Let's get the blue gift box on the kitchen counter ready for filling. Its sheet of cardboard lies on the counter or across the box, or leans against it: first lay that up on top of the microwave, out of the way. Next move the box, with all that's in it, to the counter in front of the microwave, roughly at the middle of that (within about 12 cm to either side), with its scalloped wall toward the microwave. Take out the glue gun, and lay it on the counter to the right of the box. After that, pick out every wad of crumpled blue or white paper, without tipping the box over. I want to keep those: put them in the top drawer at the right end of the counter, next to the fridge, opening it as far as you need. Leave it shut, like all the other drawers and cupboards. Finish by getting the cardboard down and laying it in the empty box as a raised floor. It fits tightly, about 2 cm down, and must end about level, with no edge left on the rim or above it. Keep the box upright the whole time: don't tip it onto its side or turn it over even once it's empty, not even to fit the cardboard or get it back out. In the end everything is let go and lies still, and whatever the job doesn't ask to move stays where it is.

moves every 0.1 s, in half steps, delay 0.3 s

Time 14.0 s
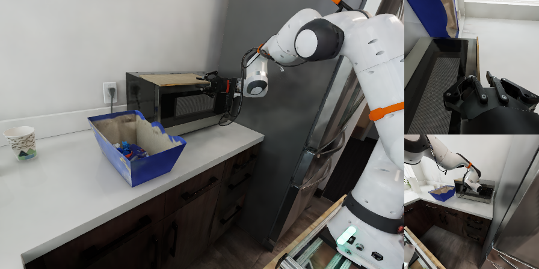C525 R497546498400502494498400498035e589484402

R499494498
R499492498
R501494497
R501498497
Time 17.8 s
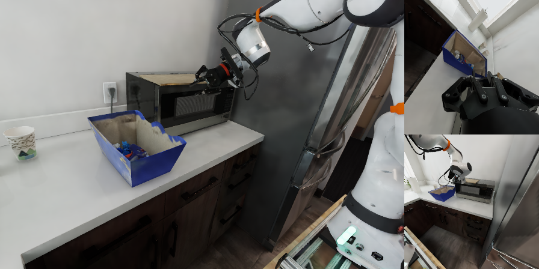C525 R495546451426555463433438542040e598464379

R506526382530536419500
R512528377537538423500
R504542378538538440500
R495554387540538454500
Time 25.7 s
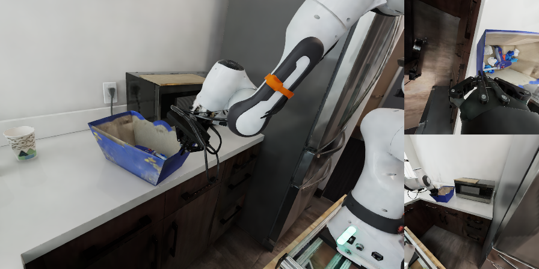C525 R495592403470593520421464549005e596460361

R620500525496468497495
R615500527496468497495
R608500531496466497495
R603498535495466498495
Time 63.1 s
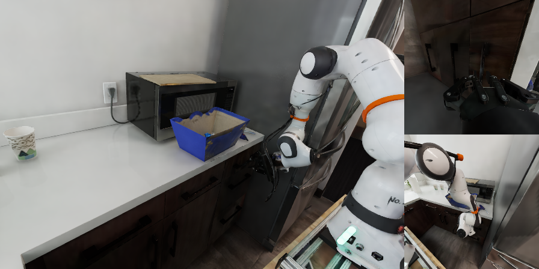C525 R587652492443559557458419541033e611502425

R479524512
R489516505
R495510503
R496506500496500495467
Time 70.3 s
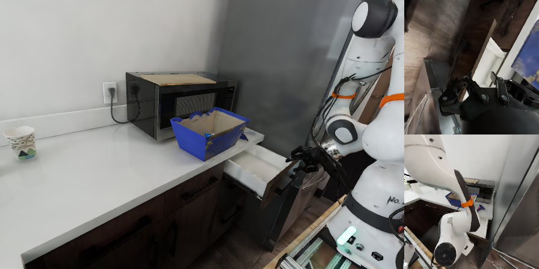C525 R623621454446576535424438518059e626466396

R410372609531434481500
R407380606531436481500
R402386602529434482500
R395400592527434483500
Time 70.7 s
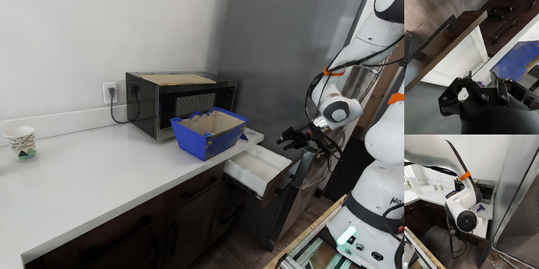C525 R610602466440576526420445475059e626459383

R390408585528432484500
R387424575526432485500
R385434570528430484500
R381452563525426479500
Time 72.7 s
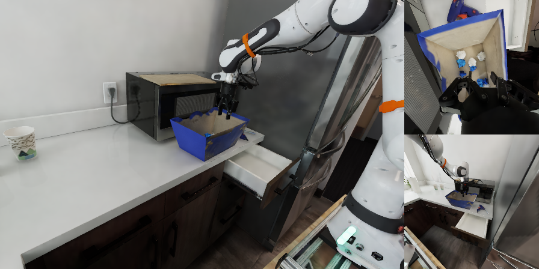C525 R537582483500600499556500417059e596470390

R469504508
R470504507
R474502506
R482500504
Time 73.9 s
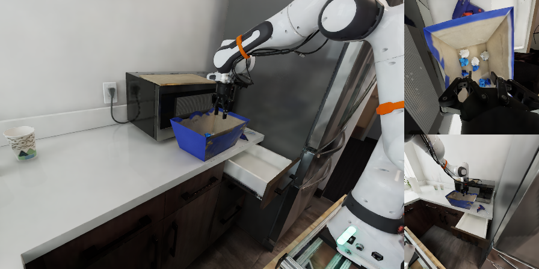C525 R533582486502600499558499419059e593473392

R502498495
R502498495
R502498495
R503498496
R503498496
R503498496
R503498496
R503498496
R501534497
R501568497501500502500
R496624502
R491668509503498505500
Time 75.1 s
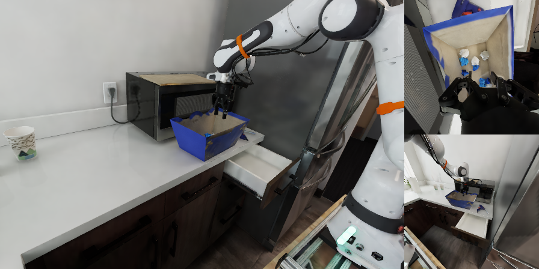C525 R533582485502600499558498418059e593473392

R487678515504496505500
R489670519504496503500
R489630523504494503500
R487592524504494505500
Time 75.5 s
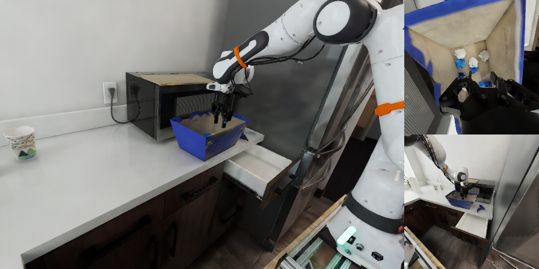C525 R534600482501600498556497417059e589477395

R484564527504494505500
R486554527503494505500e496538533
R491550524502494504500e498534532
R492544526502494504500
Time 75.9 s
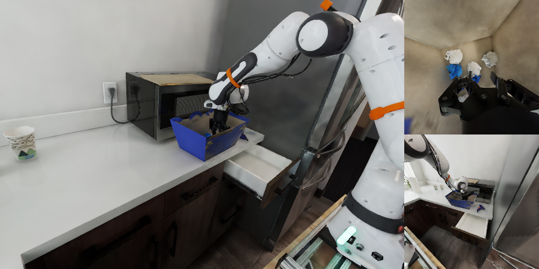C525 R534615482502600498556498417059e585484399

R491530528504494503500
R490520529506494504500
R487516528506492504460
R489516527506492504460
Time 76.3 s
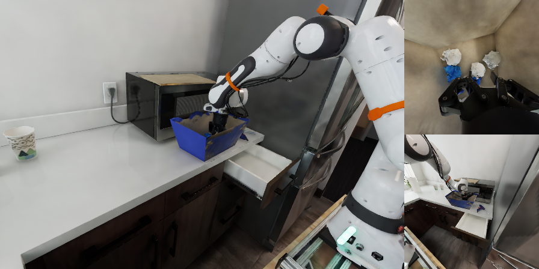C525 R534619482501600497556497417059e585486401

R493516523504494503460
R497512517503496501460
R499510512502498499461
R500510504502498499463
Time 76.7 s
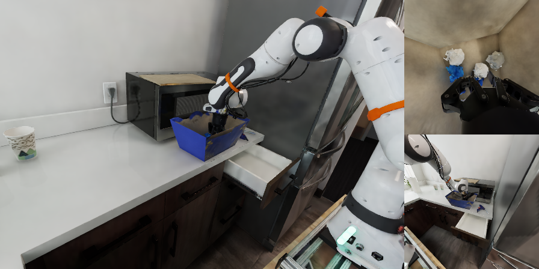C525 R533620484500600499557499418039e585487402

R500510500500500500463
R501510497500500500463
R501510497
R501510497
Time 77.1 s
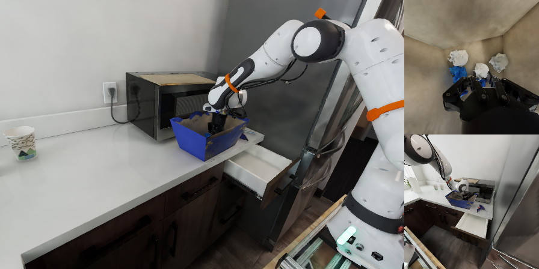C525 R533620485500600500558500419037e585488403

R501510497
R501510497
R501484497
R501460497
R501414497
R504370494
R509328487
R515302480496502497490
R518298474496504495490
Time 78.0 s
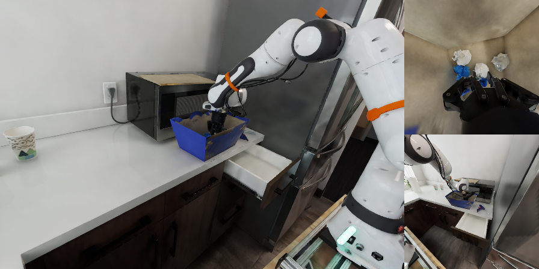C525 R531615488498600501559502419036e586485401

R520306468494504496490
R518346467494506496490
R516384468496506495490
R514434469495506494490
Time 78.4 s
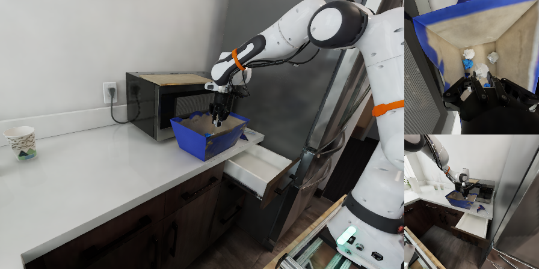C525 R531591489498600502560503420036e591477397

R512468470495506494490
R510486471495506494490
R511490473495508494490
R512490474496508495490
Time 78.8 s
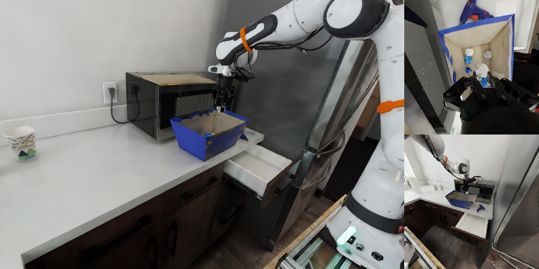C525 R531574489497600501561503421036e596472392

R510488475496506495490
R509488478498504496490
R507488481
R507490486
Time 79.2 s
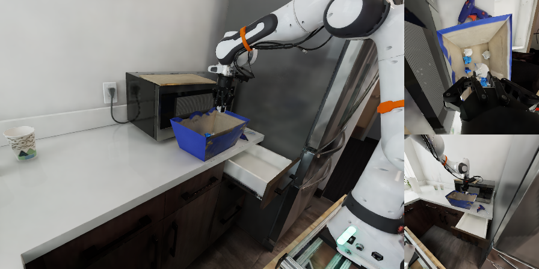C525 R532574488498600500560501420036e595471392

R506494490
R506498495
R505502497
hold
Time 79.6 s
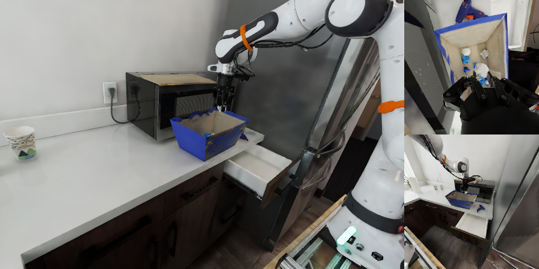C525 R532573486500600500558500419036e595471391

hold
R497502504
R495500504
R495500504
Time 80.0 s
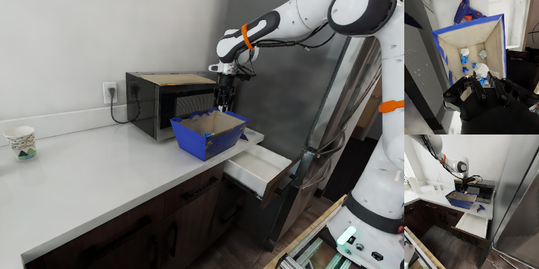C525 R533573485500600499558499419036e596470390

R495500504
R495500504
R495500504
R495500504
R495500504
R497500504
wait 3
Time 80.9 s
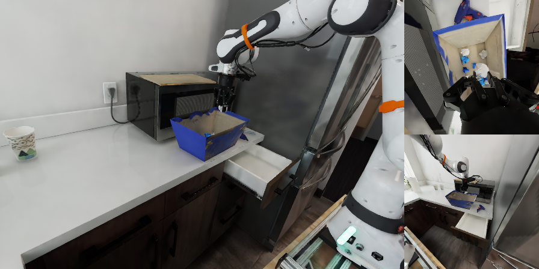C525 R533573485500600500558500419036e596470390

R520500519500504500490
R543498539501508502490
R581494572503514505490
R612490600502518508490
R626490611502518510490
R626490613502520513490
R612500602502520513490
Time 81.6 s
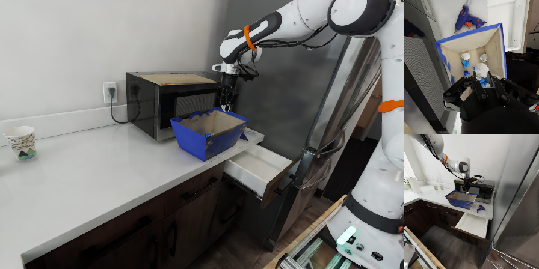C525 R540572491500600501555501416036e598470391

R599510592502520513490
R586524579502518513490
R579532569503518512490
R574542553503518512490
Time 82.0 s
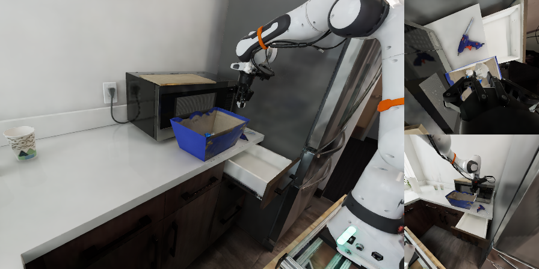C525 R561570506496600504545505411036e603470396

R570550540503520512490
R562562519503518512490
R557570499503518512490
R551582476503518512490
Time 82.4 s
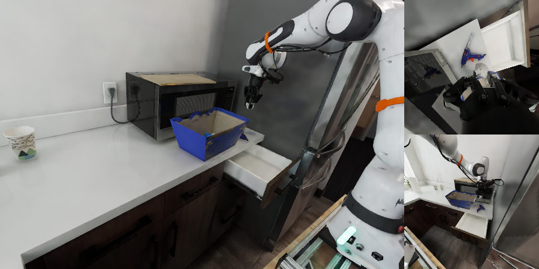C525 R577574517491599507534510406036e607472400

R545590459502518513490
R535600435502516513490
R529606416503516512490
R518612394503518512490
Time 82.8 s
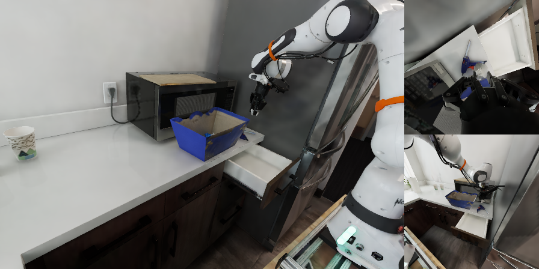C525 R585585516488599510524513404036e608472401

R510616376503518512490
R507616366503518512490
R509614365503518512490
R513614370502518510490e526506517
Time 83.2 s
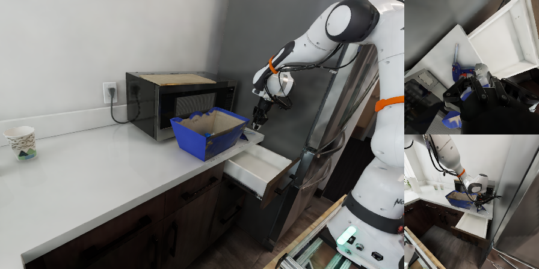C525 R588604505485598513514516402036e608472401

R516618380504518509490e537522540
R514626407503514507490
R510638433502512504490
R499644474499508503490
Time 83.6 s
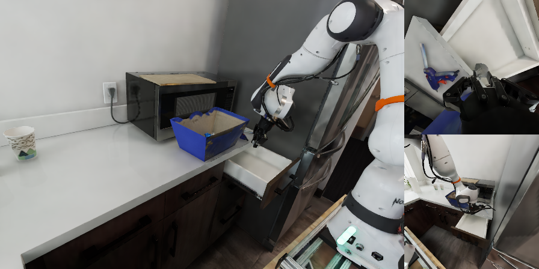C525 R587622485481597517505518402036e610474404

R488650503
R483630524
R482610533
R489574527501504502515
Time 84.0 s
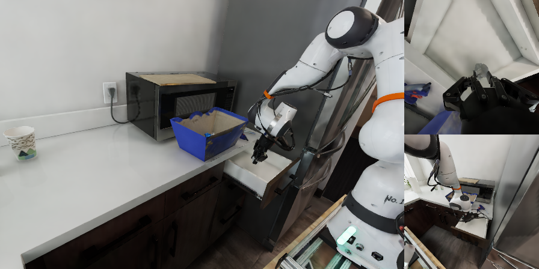C525 R588638476481596518501519402036e614481412

R493544523501504502515
R497522517501502502515
R500512513501502502509
R502508508
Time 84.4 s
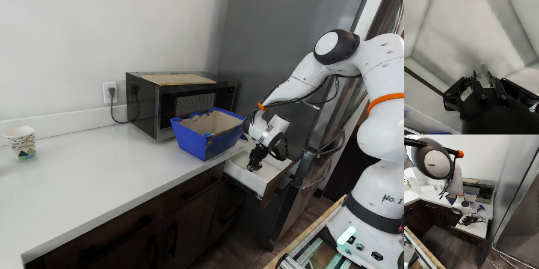C525 R585652477481596518500518402039e616494422

R503510505
R502510504
R501510502
R501508502
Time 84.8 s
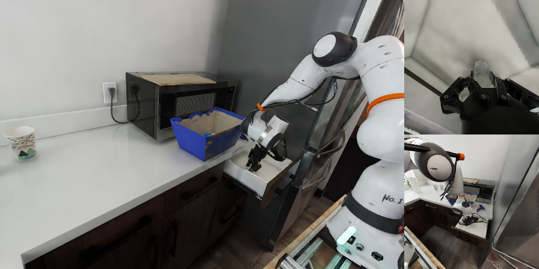C525 R585652479480596518500519402050e616496423

R500504500
hold
hold
hold
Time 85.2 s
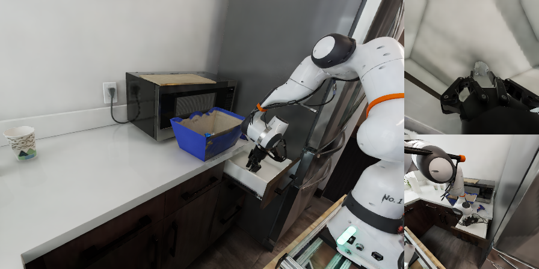C525 R585654479480596518499518402051e616497423

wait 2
R508468494
R514436487
R519382475
R524336462498500501500
R508302452490508502500
R490284443483516506500
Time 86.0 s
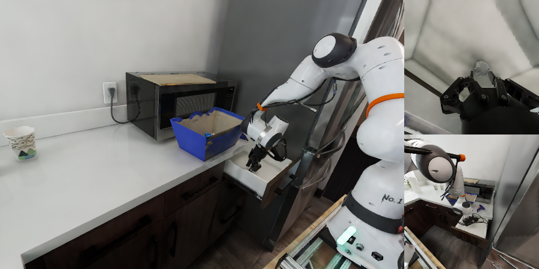C525 R586651480480596519499520402051e616494422

R469278435478522506500
R460282424475526508500
R463296418472528507500
R473306420470528507500
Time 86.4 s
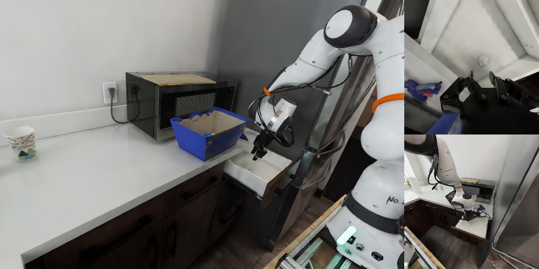C525 R586624481479596518495518402051e612474403

R473326429471530505500
R468344438471530505500
R452372450473528504500
R439394465472528502500
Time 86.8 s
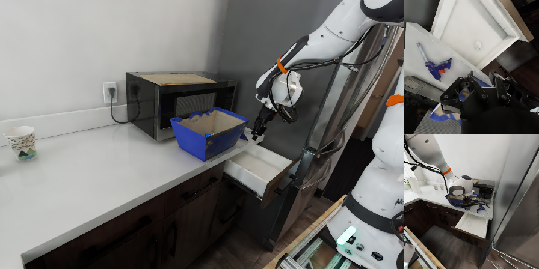C525 R578597477477597512485509401051e614461384

R427424481476530496500
R418446495477532489500
R407472504482534480500
R396492514485536474500
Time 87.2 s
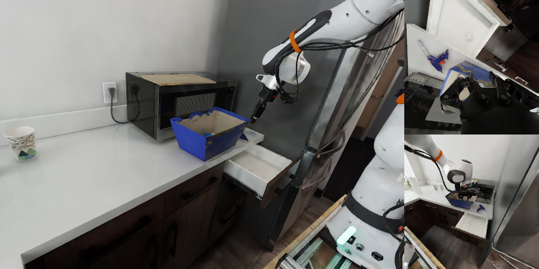C525 R568575472473596504471496404051e620456373

R387518527488536470500
R379536535487538468500
R376554546489538468500
R375566555489538468500
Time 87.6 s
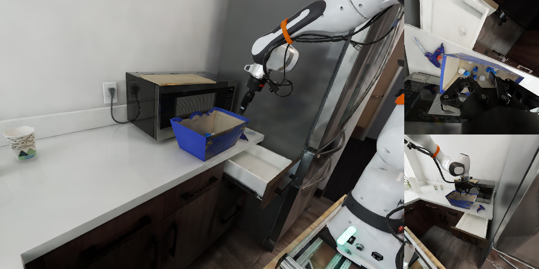C525 R551570473480598503457494410051e614458376

R397562553493532470500
R421556548493528472500
R460536537496520478500
R490516527496514482500
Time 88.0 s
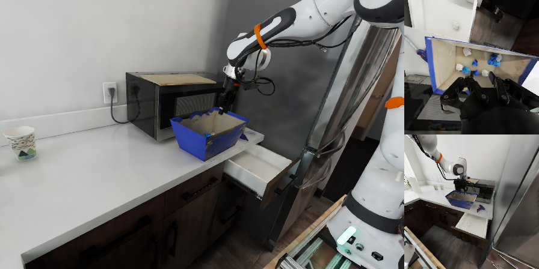C525 R532576477489599502445495417051e603464385

R512500516498510486500
R520492510498510487500
R524492504498508487500
R525494501498508487500
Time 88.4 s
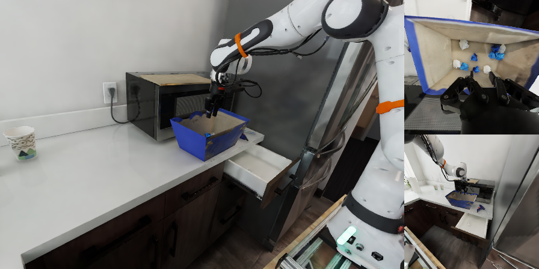C525 R522582482494600500440497420051e594473393

R520498500499506489500
R513500498501506493500
R505502496
R500502496
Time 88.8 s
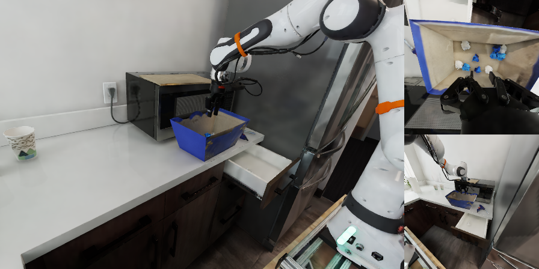C525 R524581483497600500438498422051e593473393

hold
hold
hold
hold
